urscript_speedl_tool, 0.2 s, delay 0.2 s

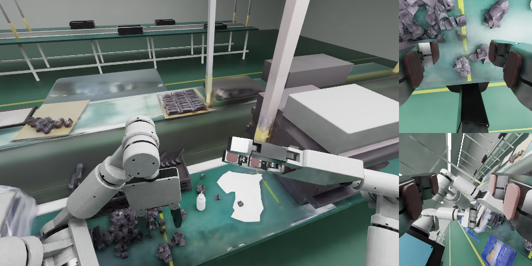R 80 338 361, -98 -10 19, 1 86 51, 101. L -130 705 349, 0 100 -1, 98 0 19, 101. Base. Camera 789, 1 61 79, 100 -1 0

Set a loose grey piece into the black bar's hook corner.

speedl(in_tool([0.000, 0.000, 0.000, 0.00, 0.00, 0.00]), a=5) # right
rq_move(0) # right
speedl(in_tool([0.021, -0.010, 0.008, 0.00, 0.02, -0.08]), a=5) # left
rq_move(109) # left
set_base([0.000, 0.000, 0.00])
